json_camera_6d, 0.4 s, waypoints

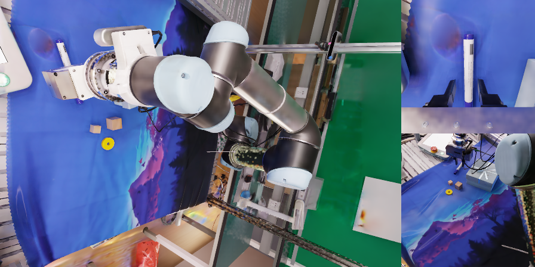R -296 -139 509, -79 -20 58, 61 -39 69, 34. Camera 579, 79 20 -58
{"arm": {"position": [-0.296, -0.139, 0.509], "rotation": [-0.088, -0.898, -0.431, 0.611, -0.391, 0.689], "gripper": 0.034}}

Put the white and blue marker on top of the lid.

{"arm": {"position": [-0.303, -0.140, 0.514], "rotation": [-0.086, -0.899, -0.430, 0.610, -0.389, 0.690], "gripper": 0.032}}
